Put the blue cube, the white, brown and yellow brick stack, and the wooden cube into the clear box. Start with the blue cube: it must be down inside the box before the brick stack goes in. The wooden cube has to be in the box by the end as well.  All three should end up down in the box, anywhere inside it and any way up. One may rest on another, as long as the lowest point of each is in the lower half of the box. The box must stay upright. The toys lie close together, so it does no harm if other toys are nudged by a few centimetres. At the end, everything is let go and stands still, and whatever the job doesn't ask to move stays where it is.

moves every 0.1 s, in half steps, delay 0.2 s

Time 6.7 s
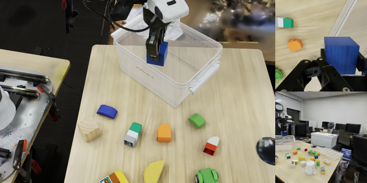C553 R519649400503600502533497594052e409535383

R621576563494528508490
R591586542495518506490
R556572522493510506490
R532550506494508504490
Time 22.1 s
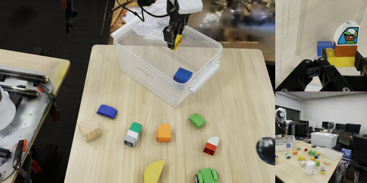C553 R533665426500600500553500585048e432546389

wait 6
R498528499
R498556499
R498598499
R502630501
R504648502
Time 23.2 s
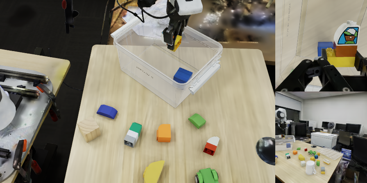C553 R533667426499600500553500585048e434547389

R505654503
R507636503
R507618503
R509586504
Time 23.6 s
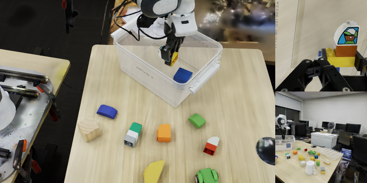C553 R532686425498600500552501585048e441554390

R513562506
R514536507
R517518506
R515508505
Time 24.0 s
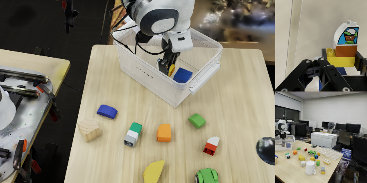C553 R531700425498600500552501585048e447560391

R514506504
R512506503
R510508502
R509508504
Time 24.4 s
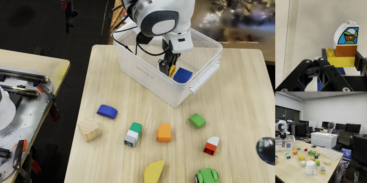C553 R532700426499600500552501585048e448561392

R505508503
R504506502
hold
hold
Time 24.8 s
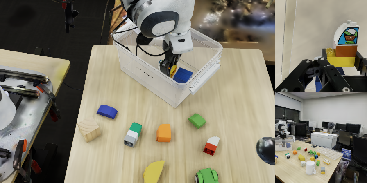C553 R533701426500600501553500585048e448561392

hold
hold
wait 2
R498498499499500502528
R498498499499500502528
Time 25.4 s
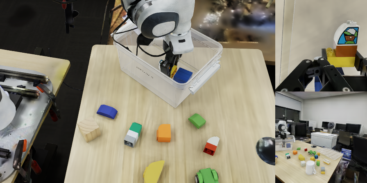C553 R533702426500600501553499585048e449562392

R498498499499500502528
R498498499499500502521
R496470498499500502511
R496442498
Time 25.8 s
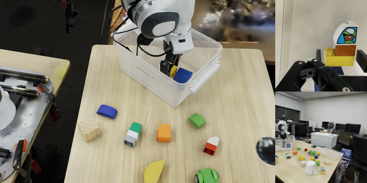C553 R533701426500600501553499585065e449562392

R491390496499502502500
R486346493499504502500
R465314481501510503500
R445300472504514502500
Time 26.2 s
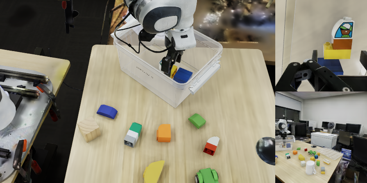C553 R535695426501600499553500585076e446558391

R409320444505518503500
R380344422505520503500
R348396396505522504500
R329436380503524504500
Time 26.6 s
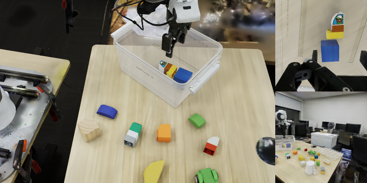C553 R532668422501600499558500581076e431546389

R317474372504524502500
R314494369504524502500
R318508371505524498500
R323516373506522496500
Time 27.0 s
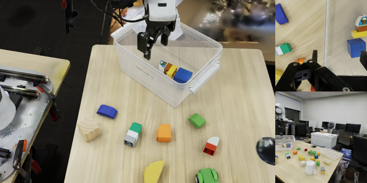C553 R513657405499600498568502573076e411536384

R328530376505520494500
R334540378505520494500
R342562384506518492500
R352582391506516492500
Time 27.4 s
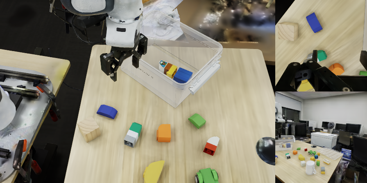C553 R490660385497600498577504564076e392532381

R376610411503512493500
R397630428503508493500
R432624453
R457614469
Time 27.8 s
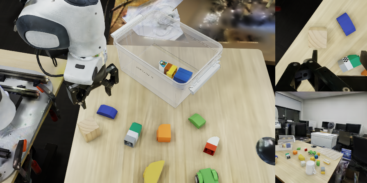C553 R471673370498600500583501556076e383532380

R481578480
R492548485
R497524488
R502508490
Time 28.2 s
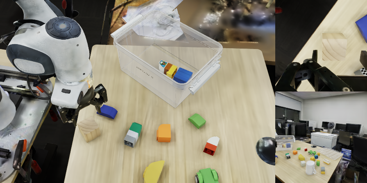C553 R464686366500600500584500555076e392532378

R504500491
R502498490
R500500491
R499500493
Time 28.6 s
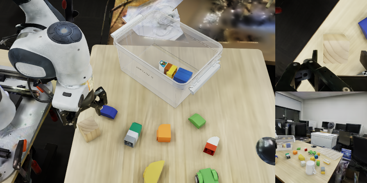C553 R464689366499600500584500555076e397532378

R498502495
hold
hold
R496502503
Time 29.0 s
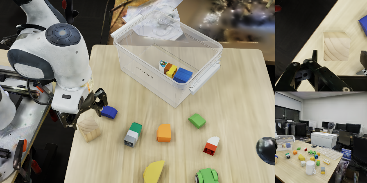C553 R464689365500600501583499555076e397532378

R496502503
R496500503
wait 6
R504510500
R510522502500498500500
R508534502
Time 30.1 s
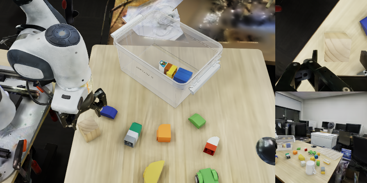C553 R464689365500600501583499556076e397532378

R505544503
R504550502
R505550504
R506546507
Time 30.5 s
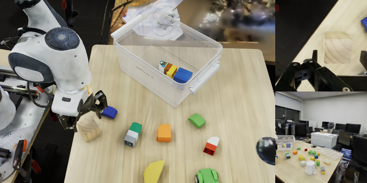C553 R464692364501600500583499555076e402533377

R506540507
R510528507
R510518507
R513510506
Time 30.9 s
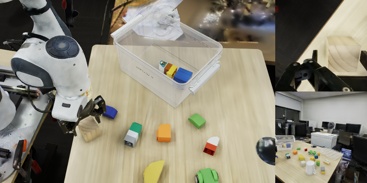C553 R463698364501600500583499555076e409535377

R513506506
R513504506
R511504505
R509504504
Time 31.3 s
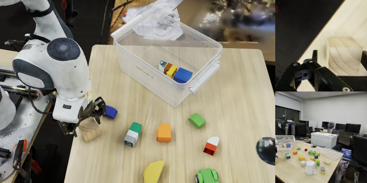C553 R463699365501600500583499555076e412536376

R505504503
R503504499
hold
hold
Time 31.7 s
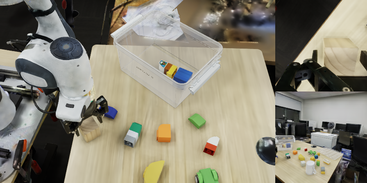C553 R464700366501600501583499556076e413536377

hold
hold
hold
hold
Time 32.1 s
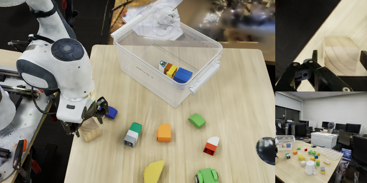C553 R464700365500600500583500556076e414536377

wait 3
R497496501500500500460
R497496501500500500460
R497496501500500500460
R497496501500500500460
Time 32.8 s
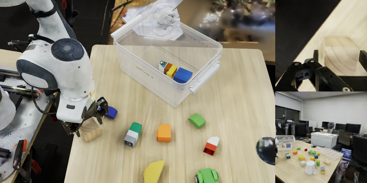C553 R464700365500600500583500556068e414536377

R497496501500500500460
R497496501500500500460
R499468502500500500460
R499442502
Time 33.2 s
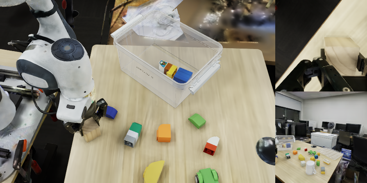C553 R464700365500600501583500556052e413536377

R505392509
R510352516
R523326540
R537314557496502494490
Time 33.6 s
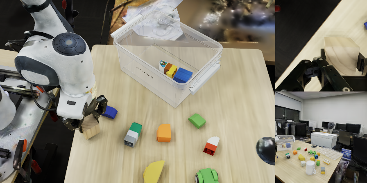C553 R464693366498600501582501557052e403534377

R554330587496502494490
R569352607495502496490
R582388627
R593418641
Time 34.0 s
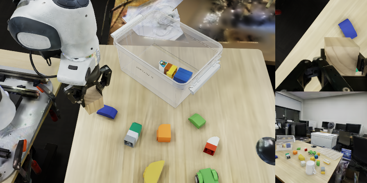C553 R470668375499600502582500558052e377532380

R603446652
R612468658500502504490
R618488663502502505490
R623502668501504507490
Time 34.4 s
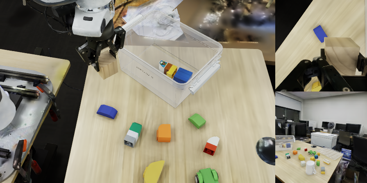C553 R481653394503600500581498558052e374533381

R625516671503504508490
R626524674501504507490
R626542665501504507490
R622556659499504506490
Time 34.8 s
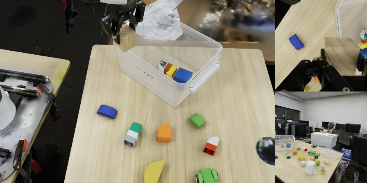C553 R495649417503600500581498559052e390532385

R600572622499504506490
R578584589499504506490
R552570553
R537548530
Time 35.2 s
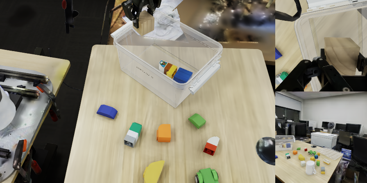C553 R508654437502600500581499559052e410536389

R527526522
R523514517
R517510515
R516512514
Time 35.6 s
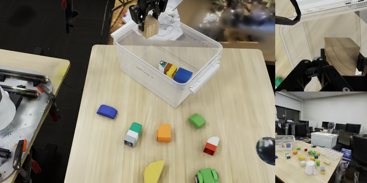C553 R512660441499600500581501558052e419539391

R511514514
R510514511
R508510506
R505506503
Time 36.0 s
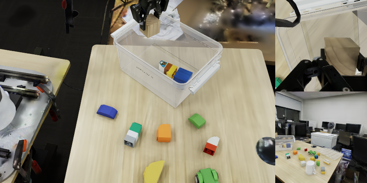C553 R513660442499600499582501558052e420540391

hold
R502496496
R500496496
R500496496
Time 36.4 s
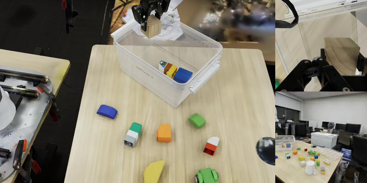C553 R514662443499600500582501557052e421541392

R497496496
R496498498
R496498498
R496498498
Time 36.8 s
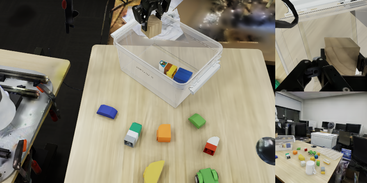C553 R514661443500600500582500557052e421541391

R497498496
R497498496
R497526496
R496556498
R496596498
R498630499
R500648500
R502654501
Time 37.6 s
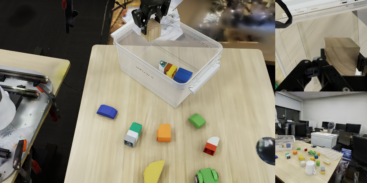C553 R514667443500600500581500558052e424542392

R503640504
R503622504
R502592505
R504568506
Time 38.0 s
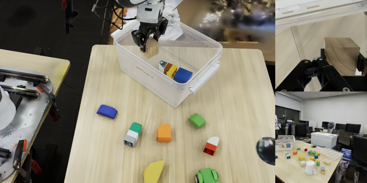C553 R513687442500600500581500558052e434548393

R508542506
R510524507
R511514505
R509510504
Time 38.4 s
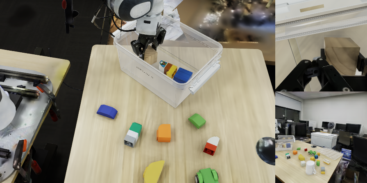C553 R512697442499600501581500558052e439553395

R507510503
R505512503
R503510504
R502508501
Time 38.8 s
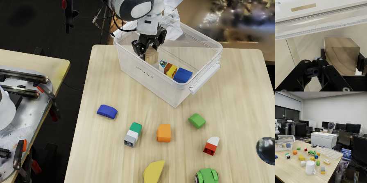C553 R513697442500600500582500558052e440553395

hold
hold
hold
hold
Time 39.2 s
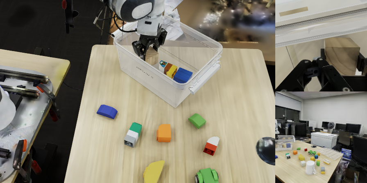C553 R514698443500600500582501557052e440554396

hold
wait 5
R498496499500498500522
R498496499500498500522
R498496499500500500522
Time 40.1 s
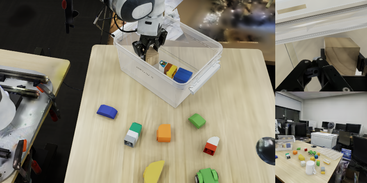C553 R514698443500600500582500557052e441555396

R498496499500500500515
R498468499500500500506
R496442498
R495390497
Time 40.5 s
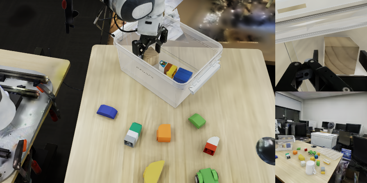C553 R514698443500600500582500558074e440554396

R489350495
R485324495
R481312493
R480340495502498505500
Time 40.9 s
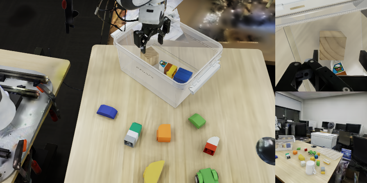C553 R516685443502600499582499557074e434549395

R480374495504498506500
R481428498504498506500
R485470500505498509500
R488498501505498509500
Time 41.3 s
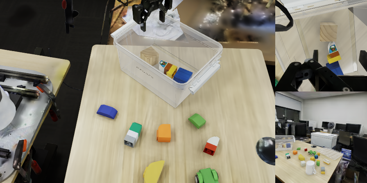C553 R515660443504600498582498557074e421540392

R488508503505498509500
R489508504505498509500
R489508506505498509500
R491508505504498506500
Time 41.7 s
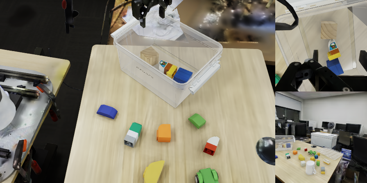C553 R515657442503600498582498557074e418539391

R496506503
R501504503
hold
hold
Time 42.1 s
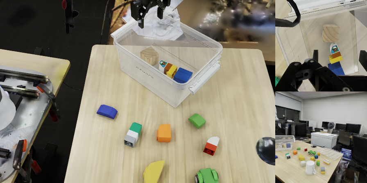C553 R513658442500600500582500558074e419539391

R504498502
R504496502
R504498502
hold
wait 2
